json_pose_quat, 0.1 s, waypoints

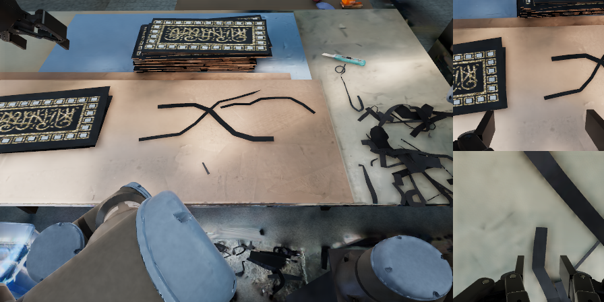R 395 -759 44, 0 0 -100, -87 49 0, 37. L 373 403 439, 50 0 -87, 0 -100 0, 88. Camera -113 -2 762, 57 3 -82, 3 -100 -1
{"right": {"position": [0.395, -0.759, 0.044], "rotation": [0.002, 0.507, -0.862, -0.001], "gripper": 0.037}, "left": {"position": [0.373, 0.403, 0.439], "rotation": [0.002, 0.966, 0.001, 0.258], "gripper": 0.088}}

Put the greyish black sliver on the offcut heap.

{"right": {"position": [0.395, -0.759, 0.084], "rotation": [0.002, 0.510, -0.860, 0.003], "gripper": 0.027}}
